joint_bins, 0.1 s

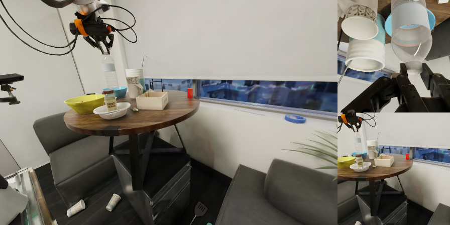R joints 30 -31 -20 -132 23 137 -48, 522 132 288, 48 51 -72, -72 69 1, 27. Camera 152 -548 190, 75 56 -36, 58 -81 -5

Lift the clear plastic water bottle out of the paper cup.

129 128 127 122 130 134 124 0
